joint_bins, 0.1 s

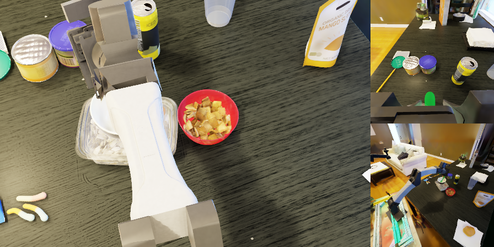R joints -10 153 142 -22 -10 -6, 682 -90 159, 85 3 -53, 3 -100 -1, 47. Camera 147 -3 788, 49 -22 -84, -42 -91 0

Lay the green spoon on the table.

128 129 129 128 128 128 161
